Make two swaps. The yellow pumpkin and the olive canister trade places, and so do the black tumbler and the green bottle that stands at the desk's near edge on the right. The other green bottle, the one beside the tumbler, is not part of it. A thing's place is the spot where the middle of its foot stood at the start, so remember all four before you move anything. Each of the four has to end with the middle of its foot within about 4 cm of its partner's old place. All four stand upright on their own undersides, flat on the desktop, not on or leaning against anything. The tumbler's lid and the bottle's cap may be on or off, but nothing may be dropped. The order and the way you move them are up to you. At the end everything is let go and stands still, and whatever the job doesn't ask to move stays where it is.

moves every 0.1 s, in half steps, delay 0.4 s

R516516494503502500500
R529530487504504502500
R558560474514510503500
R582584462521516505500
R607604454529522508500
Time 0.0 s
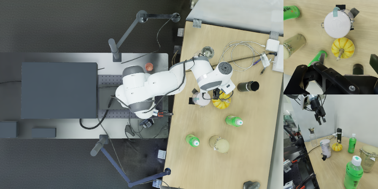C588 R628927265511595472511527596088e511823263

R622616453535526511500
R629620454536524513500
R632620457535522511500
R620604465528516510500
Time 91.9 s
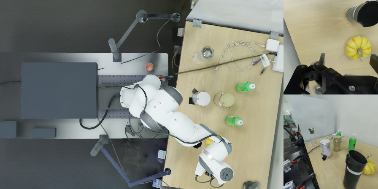C588 R619928160501600498534502594088e538824242

hold
R500496503
R498498504
R498498504
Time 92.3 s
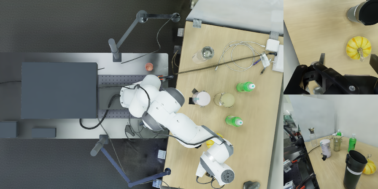C588 R620929159500600499534501594088e540825241

R498498504
R498498504
R498498504
R498498504
R498498504
R498498504
R498498504
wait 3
R499502501
R499502501
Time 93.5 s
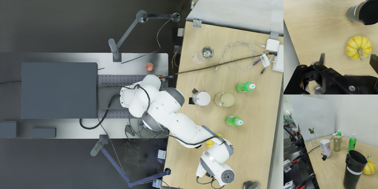C588 R620928159500600499534501594088e540825241

hold
hold
hold
hold
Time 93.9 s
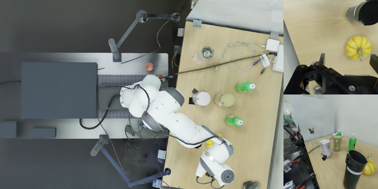C588 R620929159500600499534501594088e539825241

hold
hold
hold
hold
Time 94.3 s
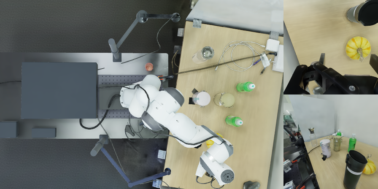C588 R620929159500600499534501594088e539825241

hold
hold
hold
hold
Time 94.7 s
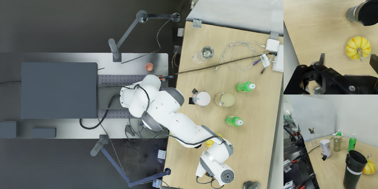C588 R620929159500600499534501594088e539825241

done
